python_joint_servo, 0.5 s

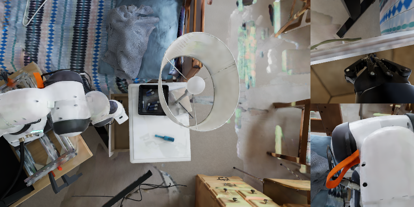R joints -22 73 -5 -121 -21 194 40, 361 -145 -83, -2 3 -100, 68 73 1, 9. Camera 501 -345 1230, 6 9 -99, 84 -54 0
arm.servo_j([-0.389, 1.275, -0.082, -2.106, -0.367, 3.383, 0.701])
arm.gripper.move(0.009)

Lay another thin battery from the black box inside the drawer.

arm.servo_j([-0.370, 1.273, -0.103, -2.092, -0.348, 3.389, 0.708])
arm.gripper.move(0.002)
